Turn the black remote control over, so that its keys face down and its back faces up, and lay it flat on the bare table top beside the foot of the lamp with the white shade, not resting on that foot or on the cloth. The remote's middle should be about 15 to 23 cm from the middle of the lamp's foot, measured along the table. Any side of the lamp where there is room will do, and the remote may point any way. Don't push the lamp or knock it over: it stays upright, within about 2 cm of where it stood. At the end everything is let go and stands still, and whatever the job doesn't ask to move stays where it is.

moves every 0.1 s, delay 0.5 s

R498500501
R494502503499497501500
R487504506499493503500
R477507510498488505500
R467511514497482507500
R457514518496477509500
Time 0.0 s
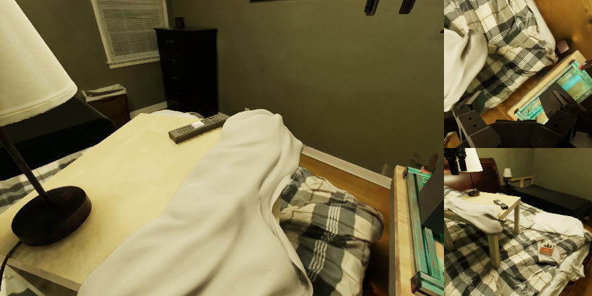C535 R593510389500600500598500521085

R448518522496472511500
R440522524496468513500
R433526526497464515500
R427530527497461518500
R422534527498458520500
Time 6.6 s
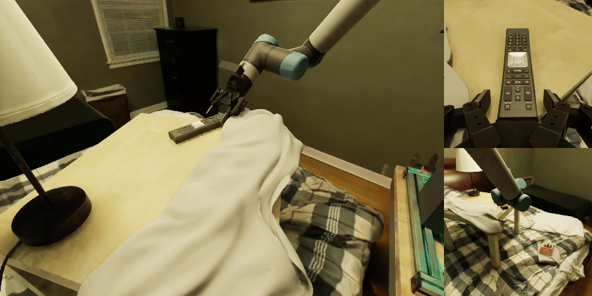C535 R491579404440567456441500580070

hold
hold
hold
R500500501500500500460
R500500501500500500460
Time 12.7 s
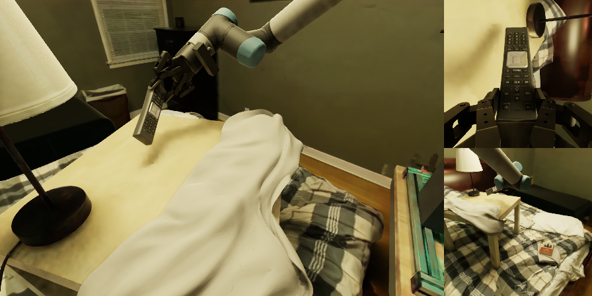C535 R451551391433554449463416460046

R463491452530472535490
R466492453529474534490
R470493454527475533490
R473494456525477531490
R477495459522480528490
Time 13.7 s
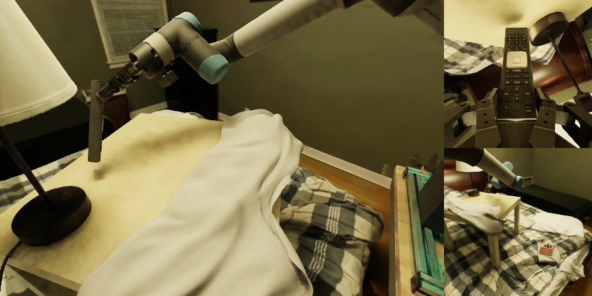C535 R425543364433540437556471422046

R495502487505495507490
R497503491503497504490
R498504494502498502490
R499504496
R500505496
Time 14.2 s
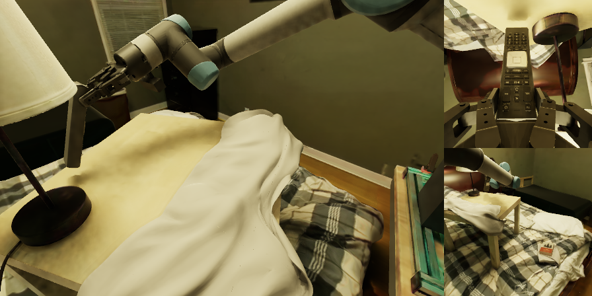C535 R421541356434536434569496428046

R500505497
R500504498
R500503499
hold
hold
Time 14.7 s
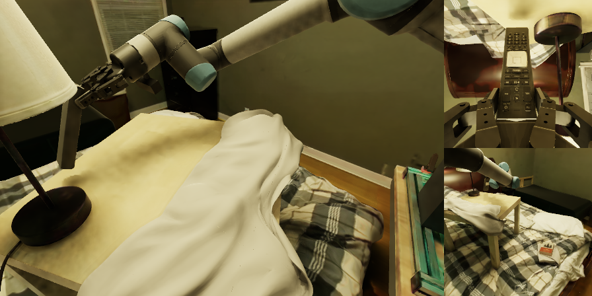C535 R420541355434536434571500430046

hold
hold
hold
R502504502
R504510504
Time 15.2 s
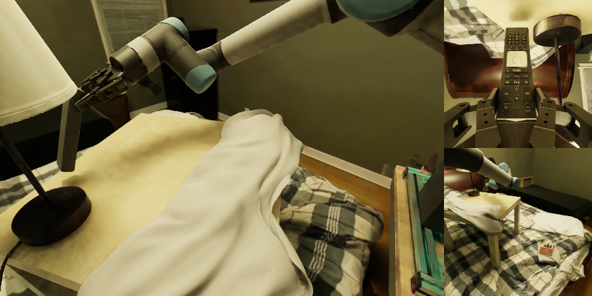C535 R420542354435536433572500430046

R506515506
R507519508499501500490
R507517508
R509515510
R511513513500500499490
R513512515
R515511517
R514507516501500499490
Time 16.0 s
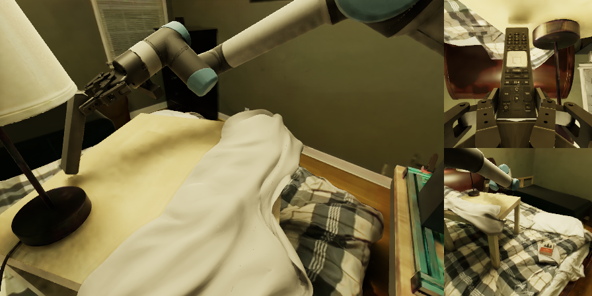C535 R421545355435536433571500430046

R515506516503500498490
R515505517504500497490
R516505517505500496490
R514505516504500496490
R514506516505501496490
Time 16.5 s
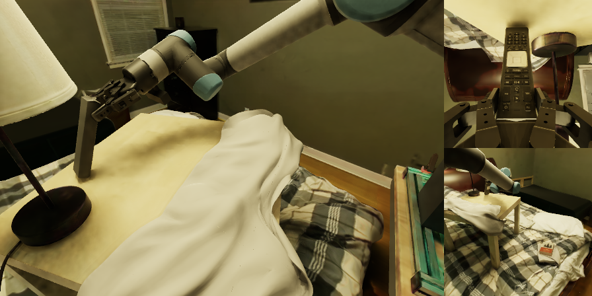C535 R425551358435537433571499430046

R514508516506501495490
R515510517506501495490
R515511517507500494490
R515514517507500493490
R514516516507500493490
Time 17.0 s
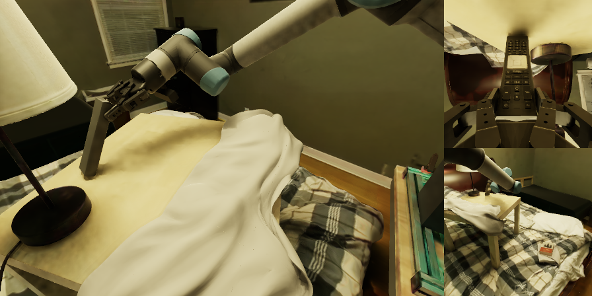C535 R429552362437541434572499430046

R514517515508500493490
R513518514508500493490
R511519512507500493490
R510521510507501493490
R508522509507501493490
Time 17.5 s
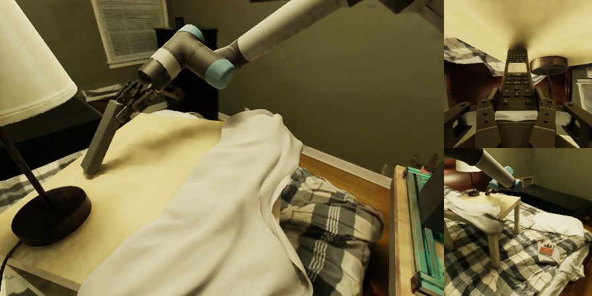C535 R432556366439548437571499430046

R507523508507501494490
R506523506506500494490
R504522504505500495490
R503522502504500495490
R502521500504500496490
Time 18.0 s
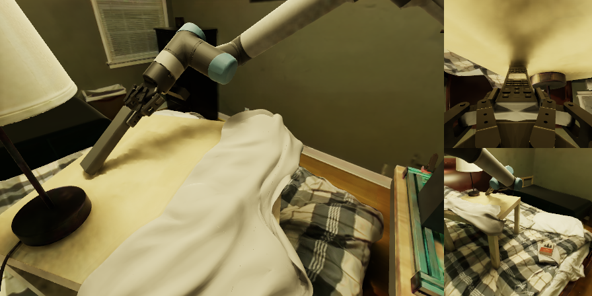C535 R436561370443557441571499430046

R501520500504500496490
R501518499503500497490
R500517499502500498490
R500516499
R500514499
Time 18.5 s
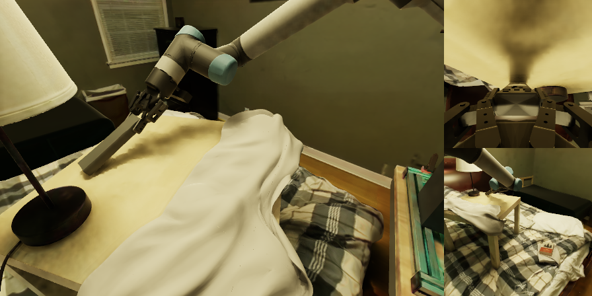C535 R437567372446563445571499430046

R500513499
R499511499
R499510499
R499509499
R499508499
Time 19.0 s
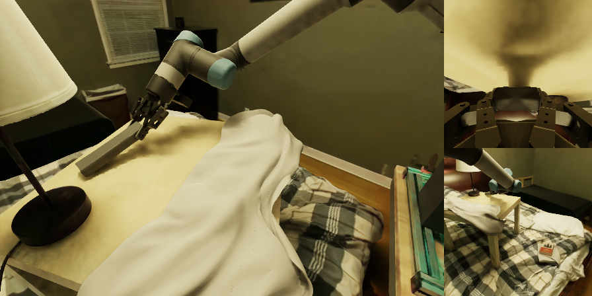C535 R437572371448566447571499429046

R499508499
R500507499
R500507499
R500506500
R500506500
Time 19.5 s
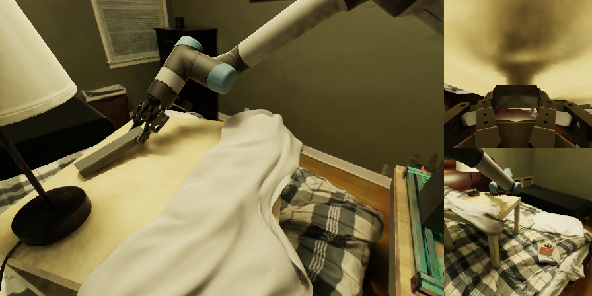C535 R437575371448567447571499429046

R500506499
R500506499
R500506499
R500506499
R500506499
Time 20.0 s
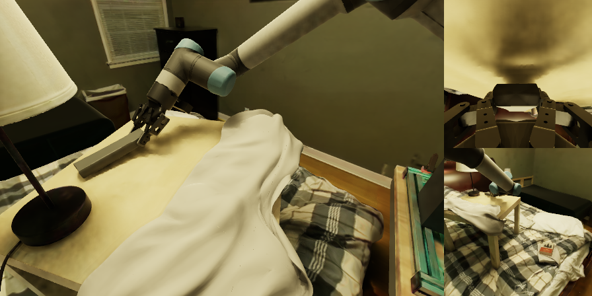C535 R437577371448566447571499429046

R499506499
R499506499
R499505500
R500504500
R500503500
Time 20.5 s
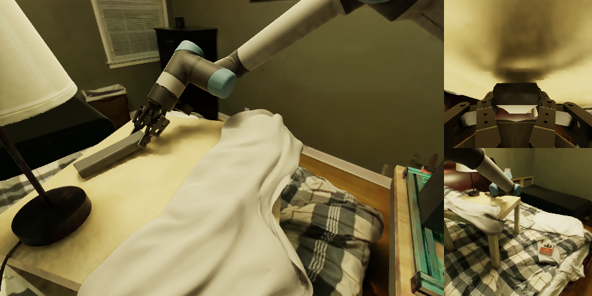C535 R437578371448566447571499429046

hold
hold
R500501500501500500539
R500501500501500500539
R500501500500500500539
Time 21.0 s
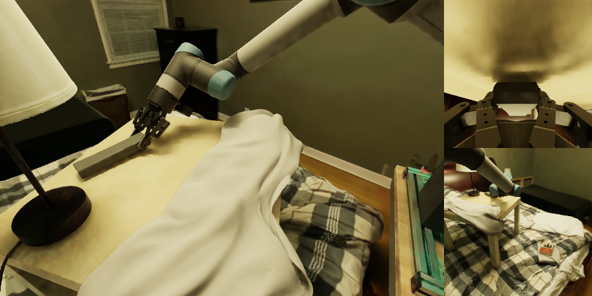C535 R437580371448567447571499429046

R500501500500500500539
R502495501500500500534
R503489503500500500519
R505483504
R506477506
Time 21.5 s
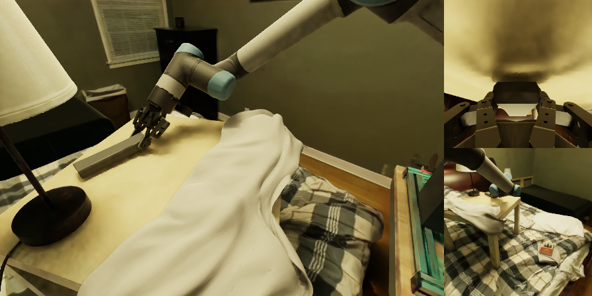C535 R437580371448567447571500429048

R506474507
R506472508
R506472509
R506471509
R507471509
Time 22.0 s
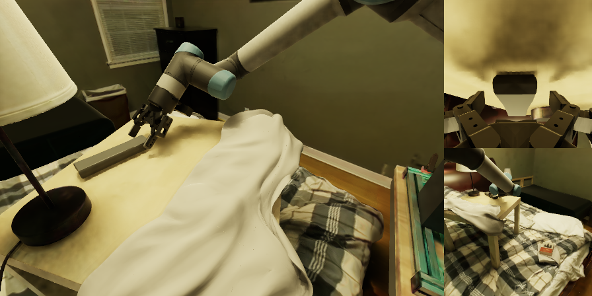C535 R438579371448567447571499430085

R507471509
R505476507
R504482505
R502487504
R501490503
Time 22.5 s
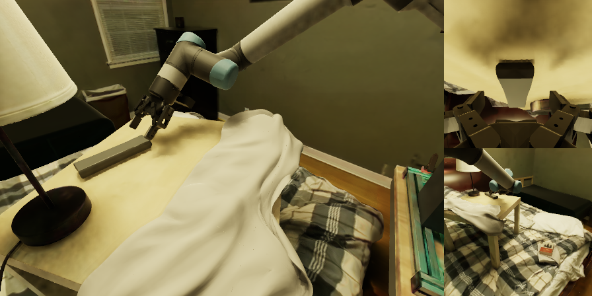C535 R439573373448567447571499430085

R501492503
R501492502
R501493502
R500495502
R500497501
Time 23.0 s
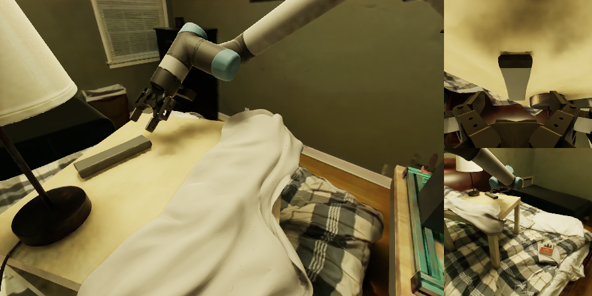C535 R441568374448567447571499430085

hold
hold
hold
hold
hold
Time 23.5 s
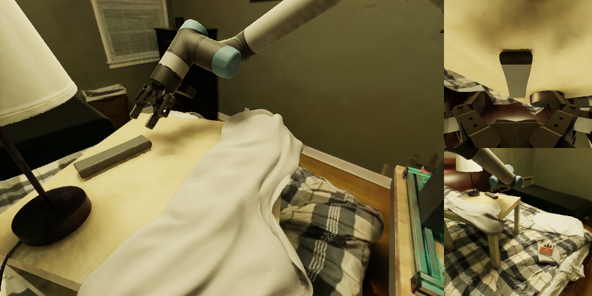C535 R441566375448567447571500429085

hold
hold
hold
hold
hold
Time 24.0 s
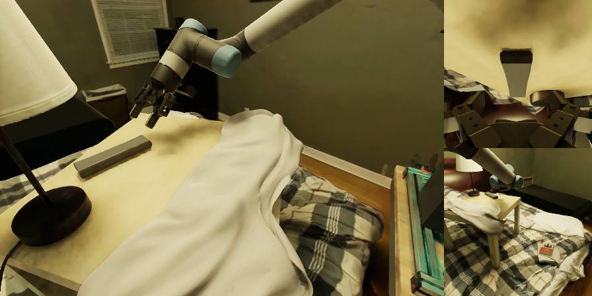C535 R441566375448567447571500429085

hold
hold
hold
hold
hold
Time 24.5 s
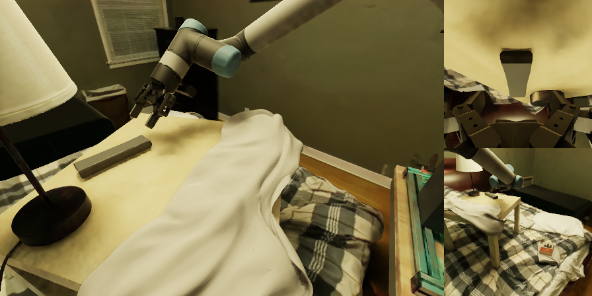C535 R441566375448567447571500429085

hold
hold
hold
hold
hold
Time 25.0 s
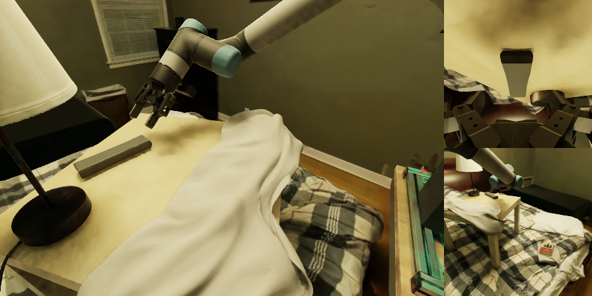C535 R441566375448567447571500429085

done
